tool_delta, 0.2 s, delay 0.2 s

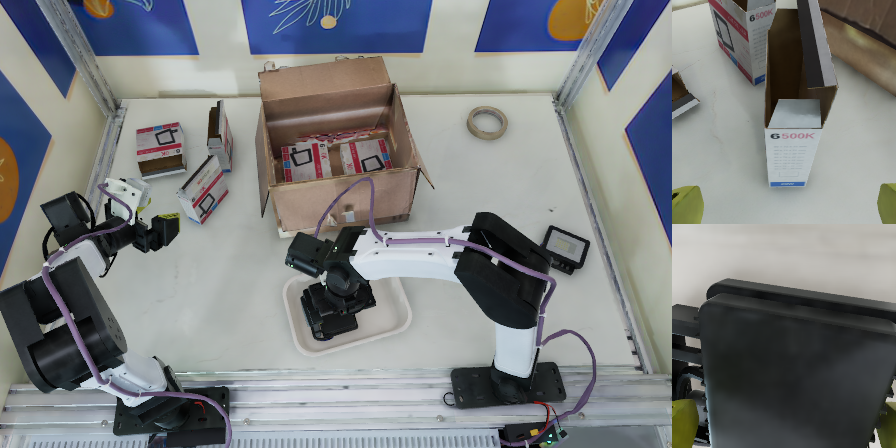R -6 913 334, -9 100 -3, 93 10 34, 75. L -354 818 515, 47 45 76, 86 -4 -51, 72. Camera 942, -1 86 51, 100 1 0

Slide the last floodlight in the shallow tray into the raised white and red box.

R500505501497500502484 L481503498502512503500
